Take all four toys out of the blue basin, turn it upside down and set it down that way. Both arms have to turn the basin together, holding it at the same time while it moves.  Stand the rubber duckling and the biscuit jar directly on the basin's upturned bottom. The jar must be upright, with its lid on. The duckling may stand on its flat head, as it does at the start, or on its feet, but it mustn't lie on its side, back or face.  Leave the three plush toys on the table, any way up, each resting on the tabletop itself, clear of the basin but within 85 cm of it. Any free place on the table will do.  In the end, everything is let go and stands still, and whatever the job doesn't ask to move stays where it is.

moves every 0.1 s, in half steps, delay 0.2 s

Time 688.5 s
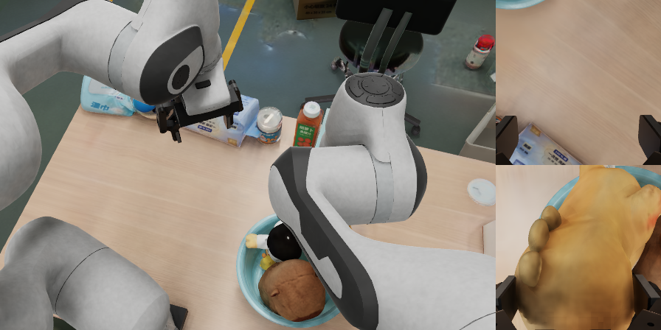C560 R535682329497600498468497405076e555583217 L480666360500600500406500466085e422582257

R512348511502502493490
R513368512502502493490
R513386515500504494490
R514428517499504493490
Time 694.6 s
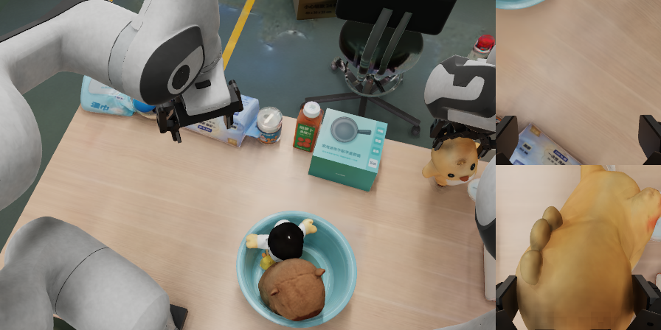C560 R610701370503600499597497474075e572575276 L480666360500600500406500466085e422582257

R472590413498498507490
R473590420495496507490
R473606420492496507490
R478616426491496505490
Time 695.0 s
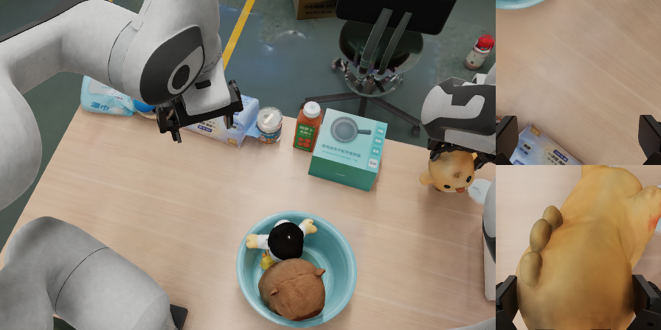C560 R610703366502600504596499474075e572575273 L480666360500600500406500466085e422582257

R481622429490498504490
R487606442490498504490
R493586458491498502460
R498564473494498502460
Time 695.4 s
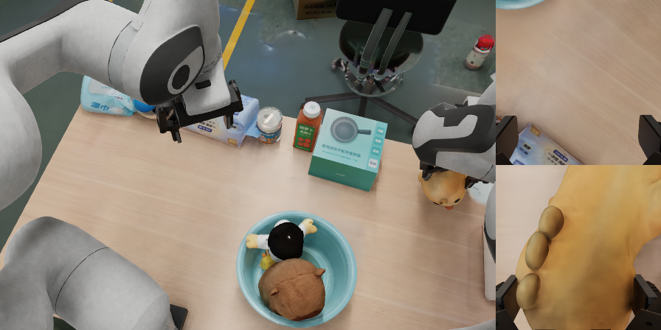C560 R606712359501600503597500474073e572575274 L480666360500600500406500466085e422582257

R497552481497498503460
R494546481
R493544480
R493542480
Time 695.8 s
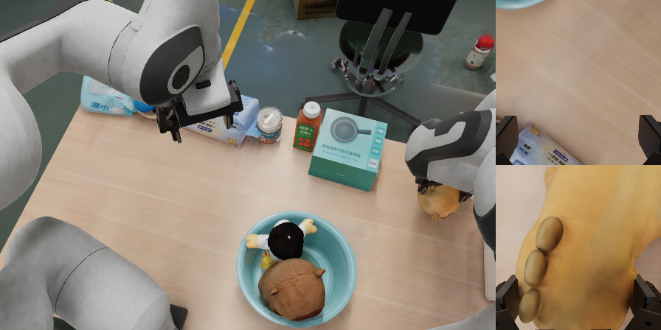C560 R607719356501600501597499474071e572576279 L480666360500600500406500466085e422582257

R492542478
R493540480
R494536481
R495530483
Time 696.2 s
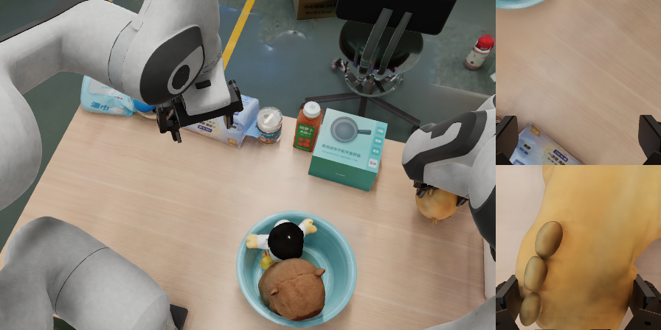C560 R606722355501600502597499474071e572577281 L480666360500600500406500466085e422582257

R495526486
R495522486
R495522486
R495520486
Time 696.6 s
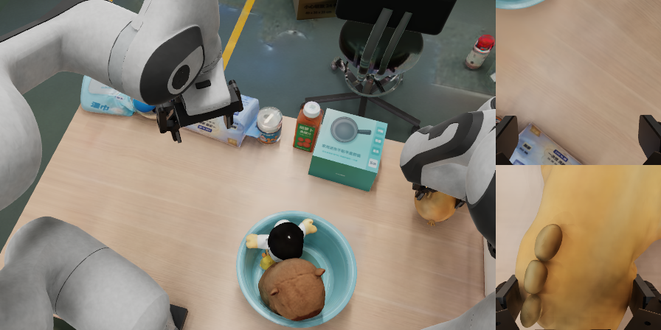C560 R606723354501600501597499474071e572577282 L480666360500600500406500466085e422582257

R497520487
R496514490
R498508494
hold
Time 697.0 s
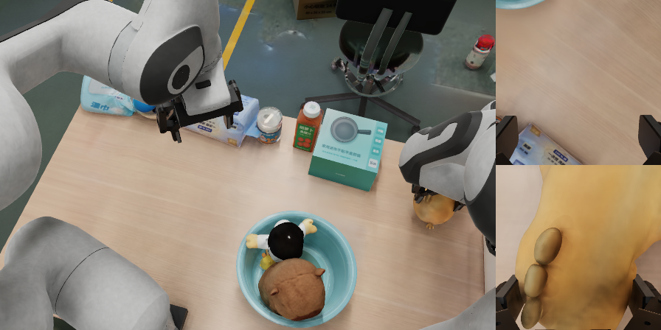C560 R606725353500600501597500475070e572578283 L480666360500600500406500466085e422582257

hold
R500496503
R500496503
R500496503
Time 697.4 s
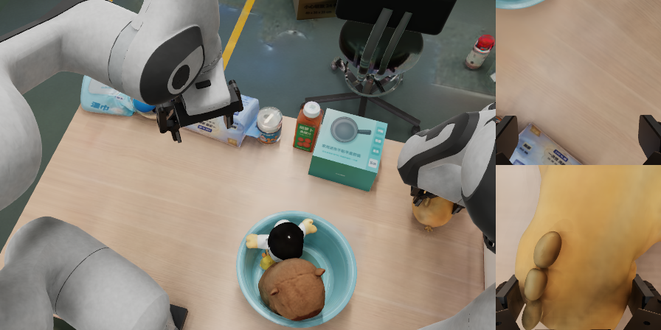C560 R606727352500600500597500475070e572578285 L480666360500600500406500466085e422582257

R500496503
R500496503
R500496503
R500496503
R500496503
R500496503500500500515
R500496503500500500515
R500496503500500500515
R501496502500500500509
R501496502
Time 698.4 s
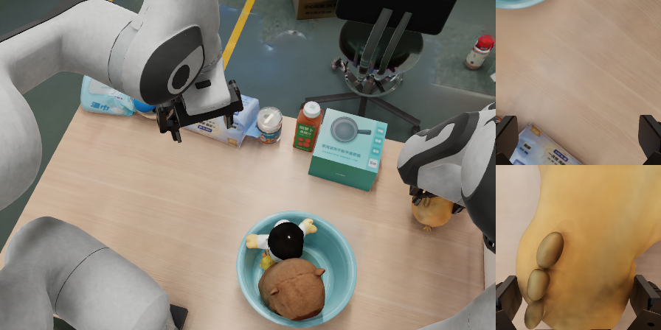C560 R605727352500600500597500475080e572578285 L480666360500600500406500466085e422582257

R501496502
R501496502
R500496500
hold
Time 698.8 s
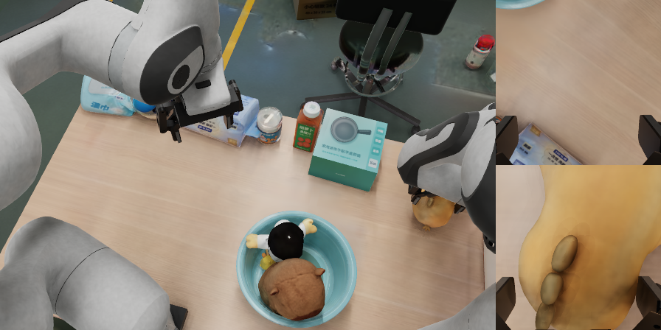C560 R605727353500600500597500475084e572578284 L480666360500600500406500466085e422582257

hold
hold
R500470497 L518506481500502500500
R500440497 L538512461500504500500
R500440497 L536512463
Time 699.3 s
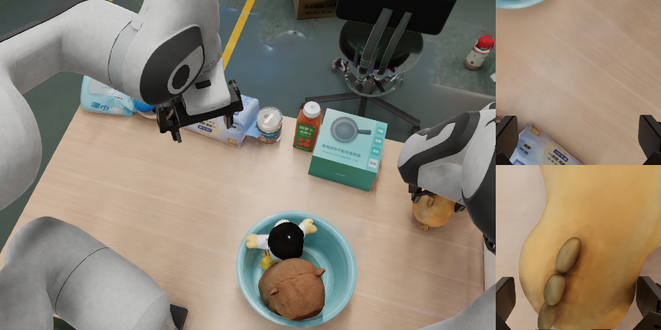C560 R605726353500600500597500475084e572578283 L480666360500600500406500466085e422582257

R502422499 L537516457
R502414496 L534516454502504499500
R502406493 L537516451
R503428495 L528514459502504496500
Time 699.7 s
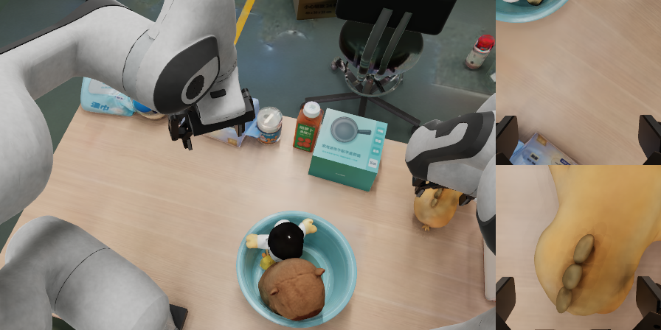C560 R605717354499600500597501477084e572575276 L485667356499600499405499467085e422582257

R495426491500498497500 L533514453503506497500
R485426489499490498500 L538516446503506497500
R484438490497488497500 L535514448503504497500
R467436492500476497500 L542516442503506497500
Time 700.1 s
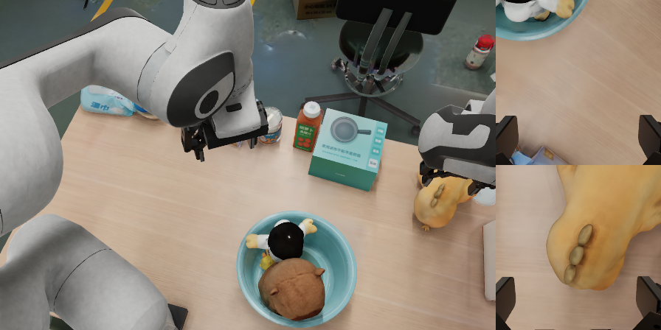C560 R605705353499600500598501478084e572573264 L491669351499600498405498469085e422582257

R455438491500464497500 L547518435505506496500
R441440488500454497500 L554522431505508496500
R432440486500448497500 L559526427505508496500
R434446486500452497500 L559528427503508497500
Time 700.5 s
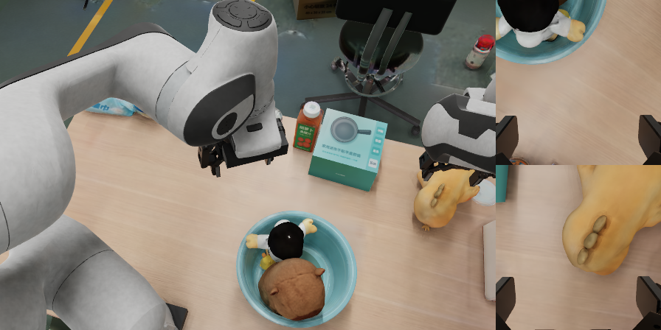C560 R600696352499600500599501490084e572573254 L499671344498600498404498472085e421582258

R441454485500456497500 L560532432503506497500
R461474486500470497500 L540526452
R481490487499482498500 L538530461
R492504488499490498500 L536530468502504499500
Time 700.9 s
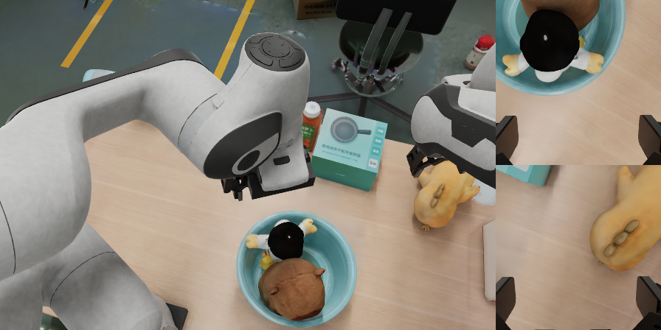C560 R591686352499600500599501512084e572574245 L508675333499600500403499475085e420582258

R496510490499494498500 L536532471
R498512491 L527526476
R498512491 L523524477500504500500
R498510494 L521522482
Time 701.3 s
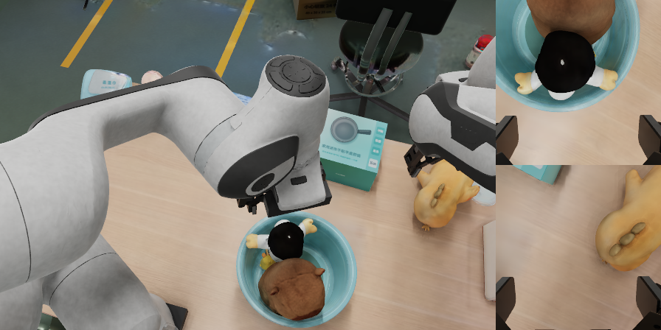C560 R590685351499600500599501517084e572574243 L514678329500600500403500476085e421581260

R497506497 L520518483
L518516484
L518514484
R503498503 L517512486
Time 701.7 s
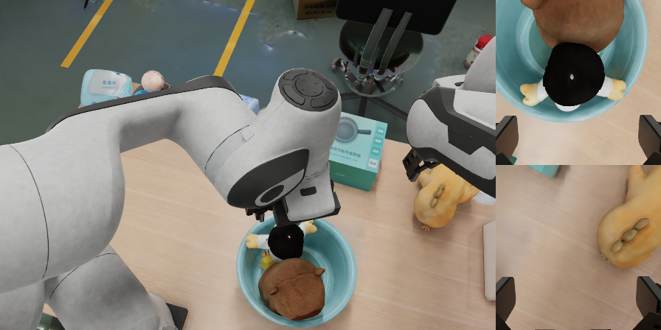C560 R589686350500600499598500519084e572574243 L517681327499600500403499478085e424580262

L517512486499502498500
L516510488
L513508491
L509504492
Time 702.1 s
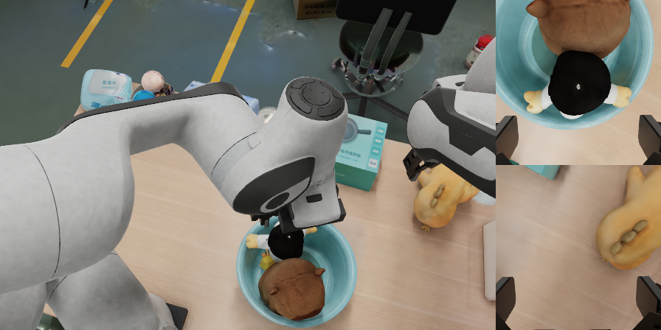C560 R590686350500600500598500519084e572574243 L519682325499600500402499478085e425579263

L506502495
L505500496
L505500496
L505500496
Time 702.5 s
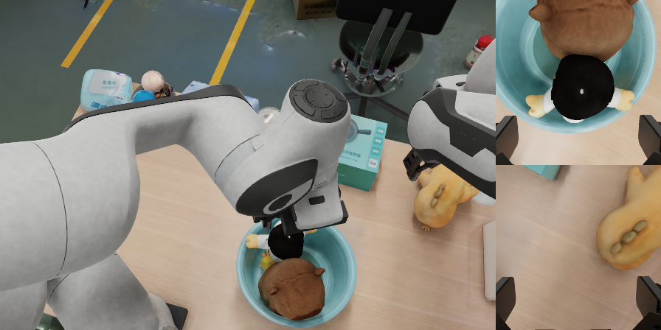C560 R589686350500600500598500518084e572574243 L520683325499600500402499478085e426578264

L503500495
hold
hold
hold
hold
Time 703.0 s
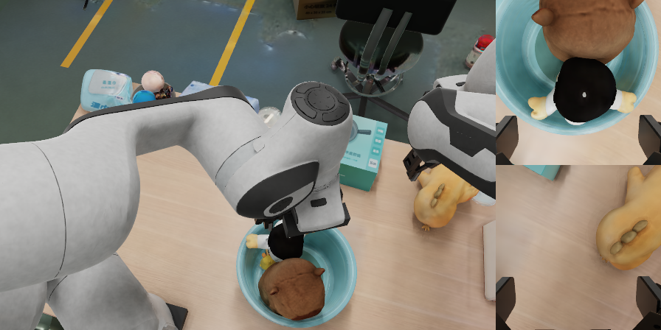C560 R589686350500600500598500519084e572574243 L521683324500600500402500479085e425578264

hold
hold
hold
hold
hold
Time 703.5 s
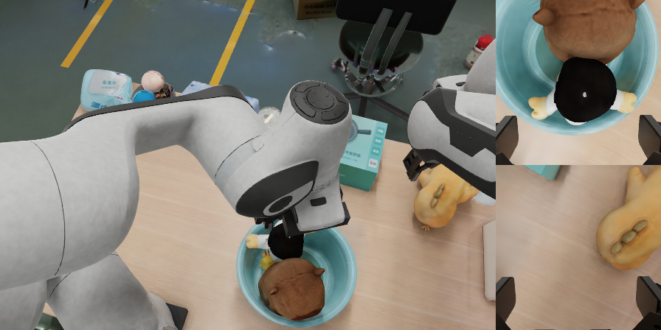C560 R589686350500600500598500519084e572574243 L521683324500600500402500478085e425578265

L496526498
L492552494
L491576492
L489588488
L494566490
L498560491
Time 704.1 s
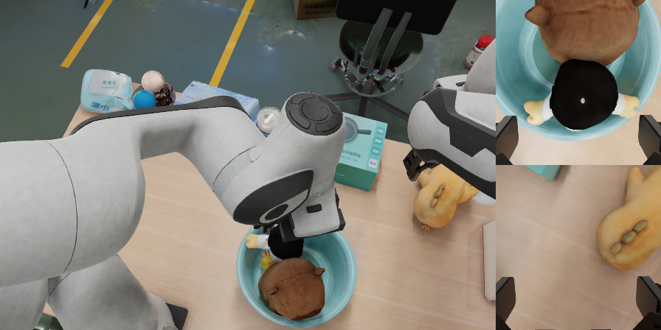C560 R589686350500600500598500519084e572574243 L520689324500600500402500479085e427578266

L500550494
L505548496
L502536496
L502532496
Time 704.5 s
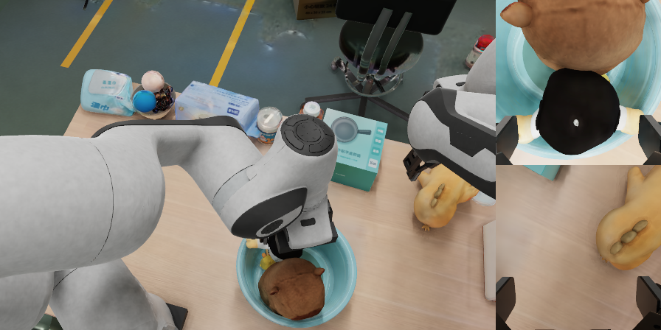C560 R589686350500600500598500519084e572574243 L519699323500600500402500479085e431576270

L503528497
L503526497
L502524499
L500524497
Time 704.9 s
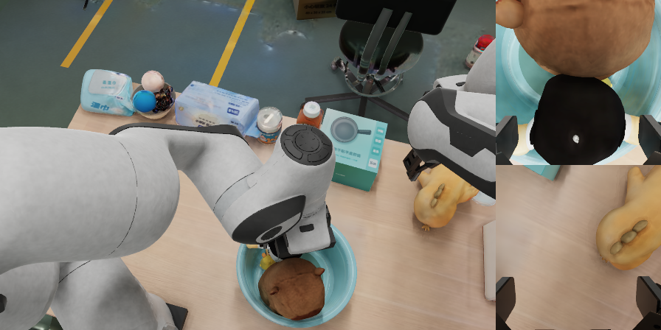C560 R589686350500600500598500519084e572574243 L519703323500600499402500479085e435575273

L502522499
L502522499
L502516499
L502510499
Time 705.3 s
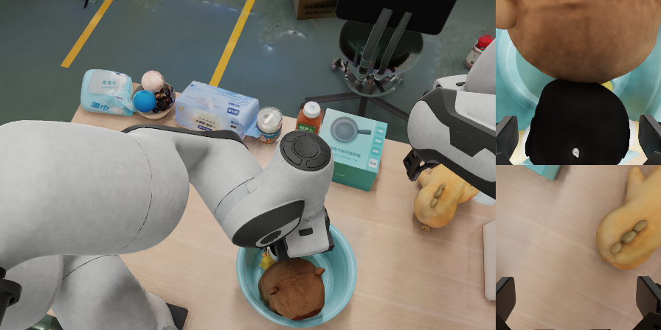C560 R589686350500600500598500519084e572574243 L519707323500600499402500479085e438574275

L500506500
hold
hold
hold
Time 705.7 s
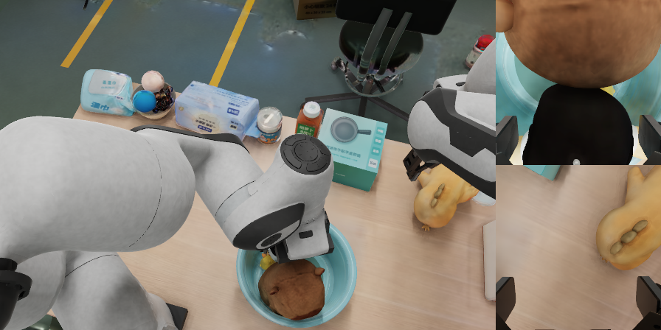C560 R589686350500600500598500519084e572574243 L519708322500600499402500479085e439574276

L498500504
L498500504
hold
hold
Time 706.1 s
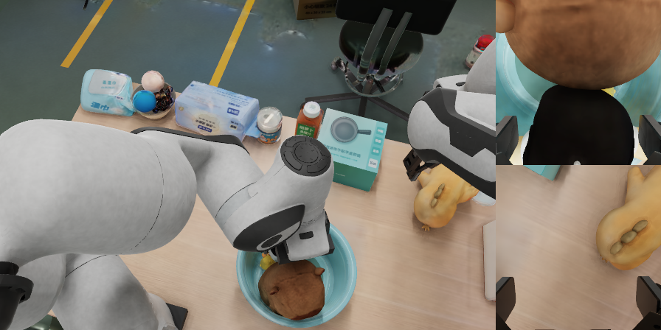C560 R589686350500600500598500519084e572574243 L519709322500600500402500478085e440574276

hold
hold
L500498500500502500460
L500498500500502500460
L500498500500502500460
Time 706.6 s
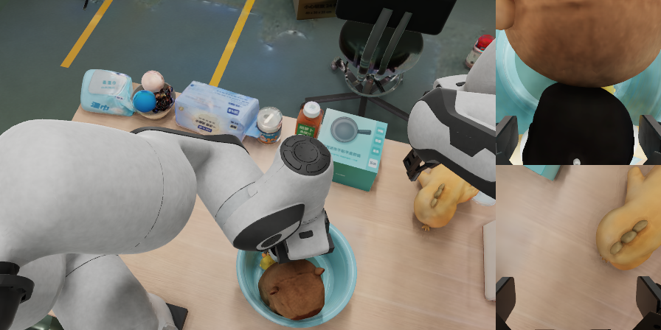C560 R589686350500600500598500519084e572574243 L519709322500600500402500478085e440574276

L500498500500502500460
L500500500500502500460
L499500498500502500460
L499500498500502500460
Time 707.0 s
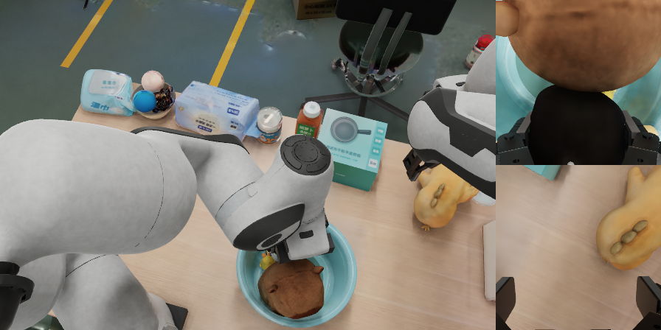C560 R589686350500600500598500519084e572574243 L519708323500600500402500478054e440574276

L499500498500502500460
hold
hold
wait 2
L499474498
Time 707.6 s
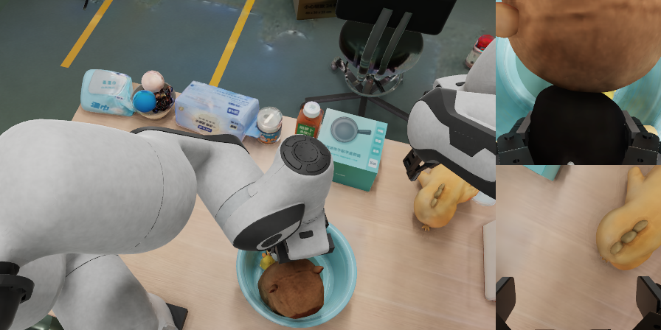C560 R589686350500600500598500518084e572574243 L519708323500600500402500479054e440574276

L499450498
L499410498
L500374500
L501348502
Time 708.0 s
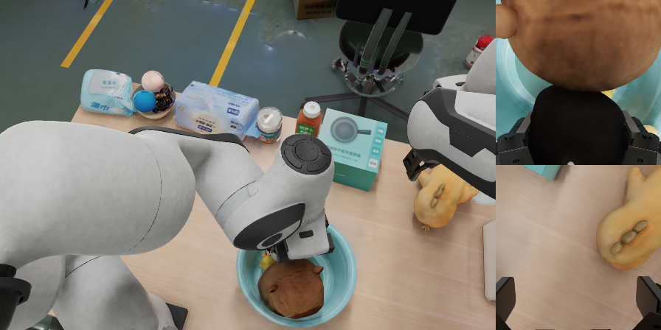C560 R589686350500600500598500518084e572574243 L519707322499600499402499479054e438574274

L500336503
L496338501
L493342501
L491362502
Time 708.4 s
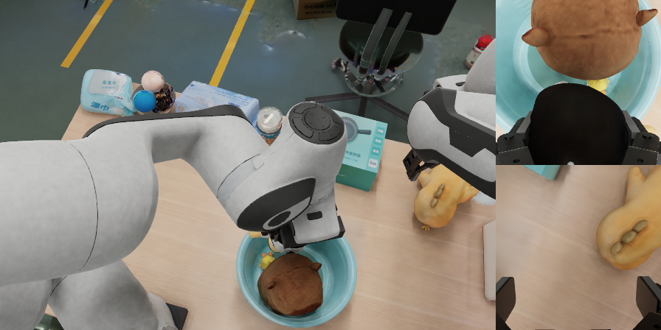C560 R589686350500600500598500518084e572574243 L520689322499600498402499479054e428577266

L490380506
L488420508
L488452511
L487474509
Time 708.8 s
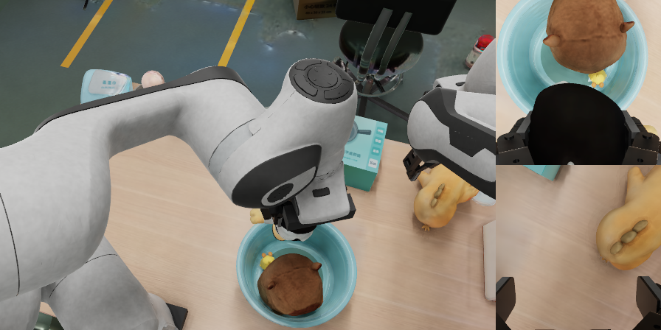C560 R589686350500600500598500518084e572574243 L521670321502600498402501479053e420581260

L487484509
L487486509
L487484509
L488484508
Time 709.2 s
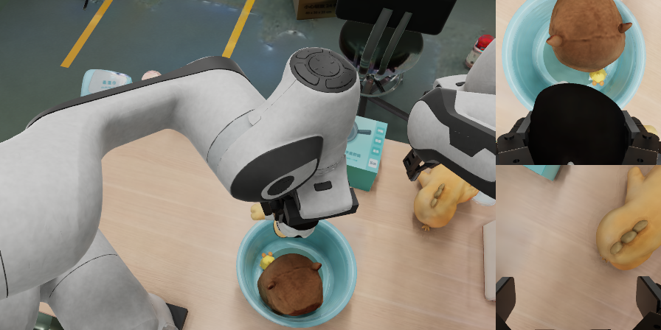C560 R589686350500600500598500518084e572574243 L521668321502600499402501480053e419582260

L494486505
L497492500
L499496498
hold
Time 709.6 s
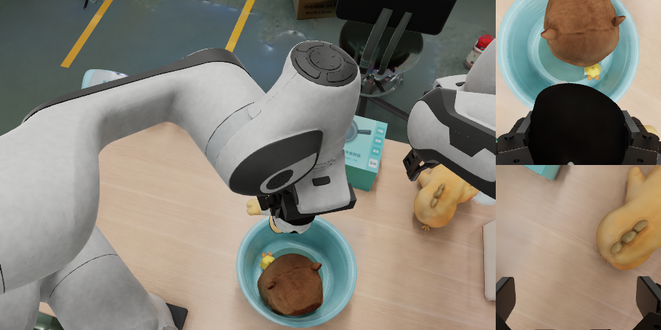C560 R589686350500600500598500518084e572574243 L519666323500600499402500480053e419582260

hold
hold
hold
hold
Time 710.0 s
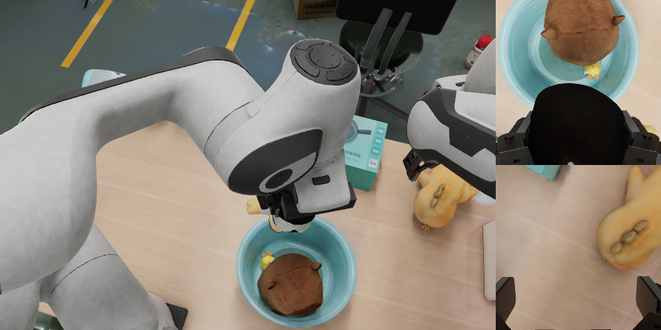C560 R589686350500600500598500518084e572574243 L519665323500600500402500480053e419582260

hold
hold
hold
hold
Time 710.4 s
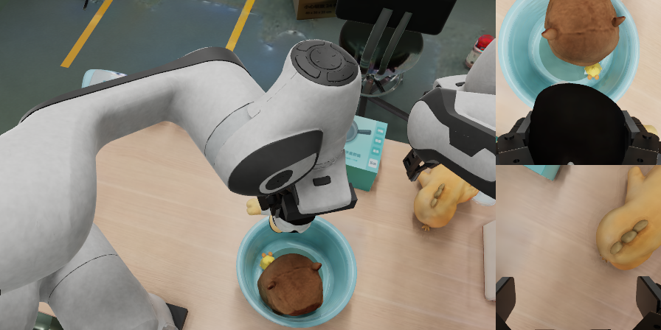C560 R589686350500600500598500518084e572574243 L519666322500600500402500479053e419582260

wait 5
L486500520499498498490
L469500540499496498490
L452500561497494497490
L443500574496492495490
L437500579496494495490
L435500581496496495490
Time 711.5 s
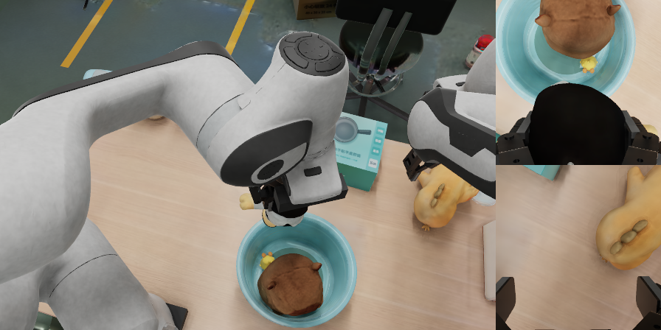C560 R589686350500600500598500518084e572574243 L515666327500600499403500476053e418582260

L437500579496496495490
L438498578496498495490
L437500577496498495490
L437500577496498495490
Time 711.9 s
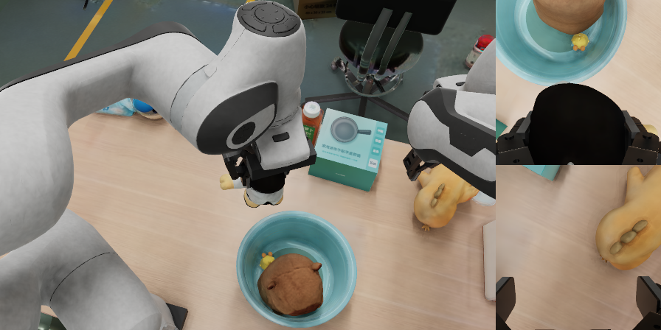C560 R590686350500600500598500518084e572574243 L506666338502600497404501471053e418582260

L434502574496496495490
L433504572496496495490
L429506570495496497490
L426508567495496497490
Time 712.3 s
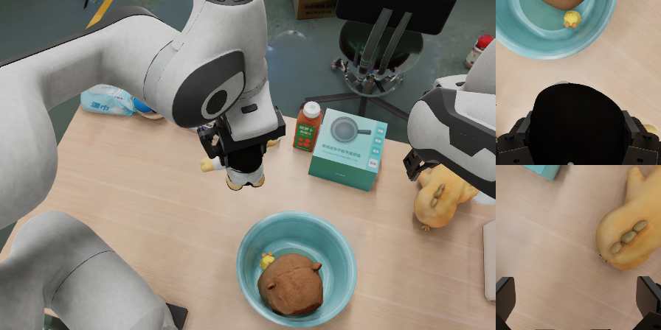C560 R590686350500600500598500518084e572574243 L497666348504600496406503467053e419582259

L423512564495496497490
L421514561495496497490
L417516557493496498490
L414520551493496498490
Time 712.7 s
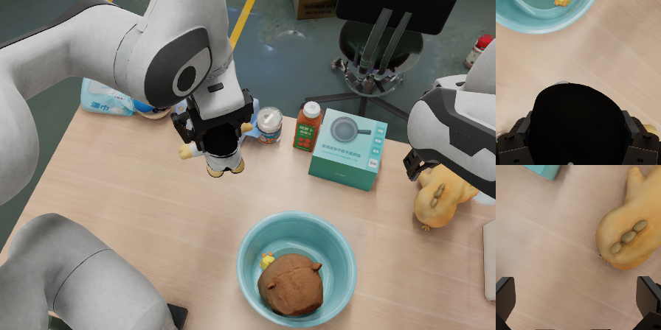C560 R590686350500600500598500518084e572574243 L486666356507600495407504462053e419582259

L410522547493496498490
L408522541493496498490
L406524535493496498490
L404524531493496498490
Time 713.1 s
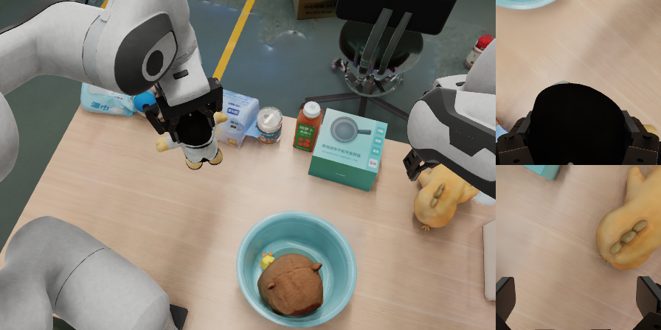C560 R590686350500600500598500518084e572574243 L473668362509599494409506458053e419583258

L402524525493496498490
L401526520493496498490
L400526516492496499490
L399526512492496499490
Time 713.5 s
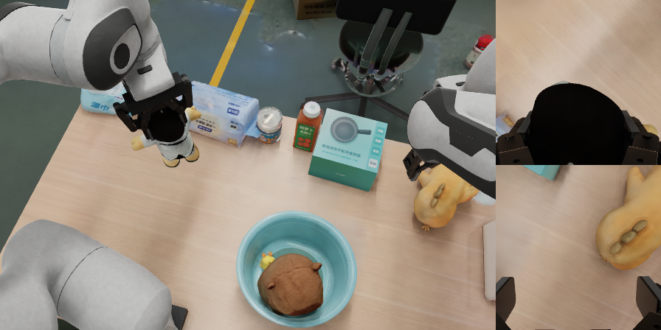C560 R590686350500600500598500518084e572574243 L460670365511599493411506454053e420583257

L399526509492496499490
L397526507490496498490
L396526503492496497490
L395526499490496498490
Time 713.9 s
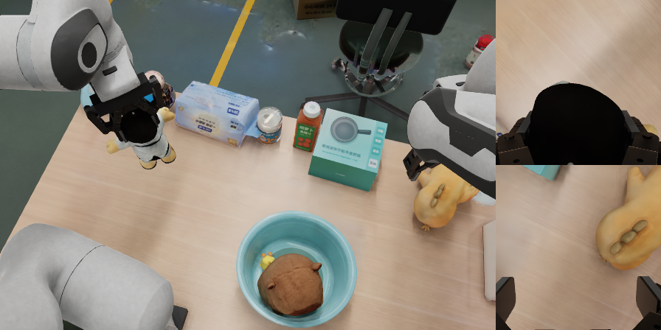C560 R590686350500600500598500518084e572574243 L447673366513599492413507450053e420583256

L394526494490496498490
L396526490490496498490
L396526487490496498490
L395526483492496499490
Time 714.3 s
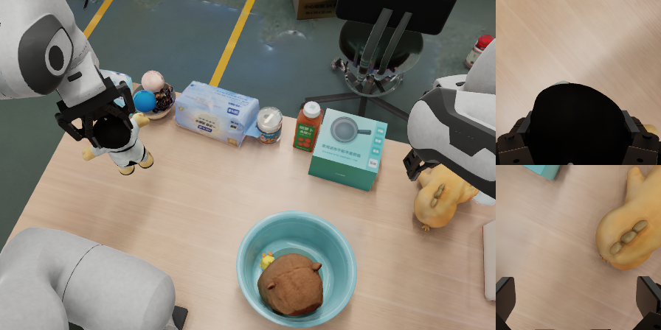C560 R590686350500600500598500518084e572574243 L434676365515598490416508447053e421583255

L395526477492494499490
L396526472492494499490
L399526464490496498490
L402528458490496498490
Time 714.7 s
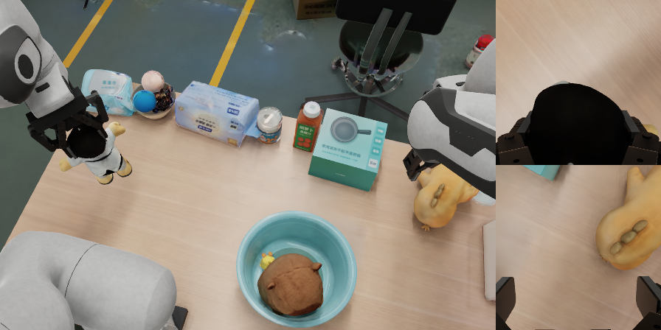C560 R590686350500600500598500518084e572574243 L420681361517598489419508443053e422584253

L405528453490496498490
L407528449490496498490
L410530443492496497490
L412530439492496497490
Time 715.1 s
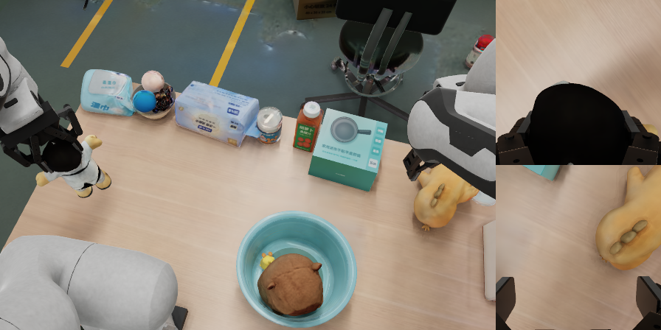C560 R590686350500600500598500518084e572574243 L409684356519597488421508440053e423584252

L432524453493498498490
L438522456493498498490
L443520459492498499490
L444520461492498499490
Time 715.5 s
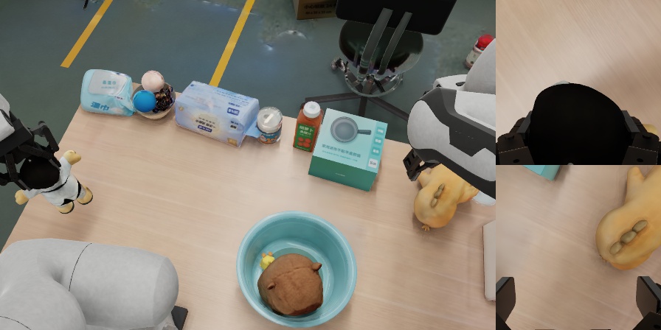C560 R590686350500600500598500518084e572574243 L400687349521597488423509437053e425585250

L451518466492500499490
L454516469494500500490
L457514472494502500490
L458512473494502500490
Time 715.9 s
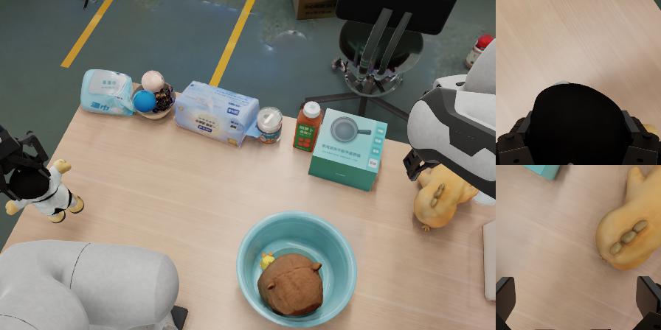C560 R590686350500600500598500518084e572574243 L395689344522597487425508435053e425585249

L459512475494502500490
L459510475493500501490
L459510477493500501490
L459510477493500501490
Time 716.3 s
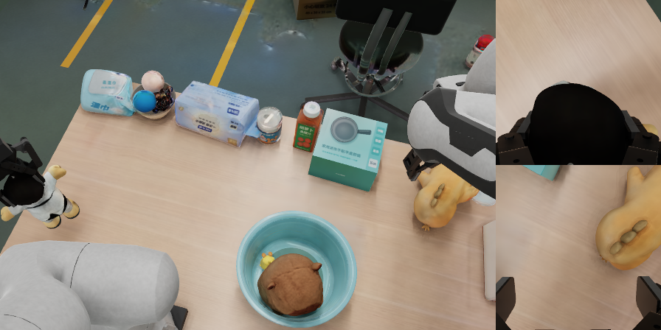C560 R590686350500600500598500518084e572574243 L393691342523597487425509434053e426585249

L460508479494502500490
L463506482494502500490
L464504486
L467502489496502501490
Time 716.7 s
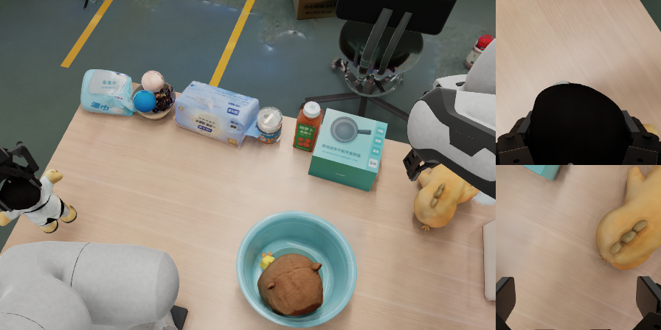C560 R590686350500600500598500518084e572574243 L391692340523596486426509433053e426585249

L470502489494504502490
L470502489494504502490
L470502489494504502490
L474502491
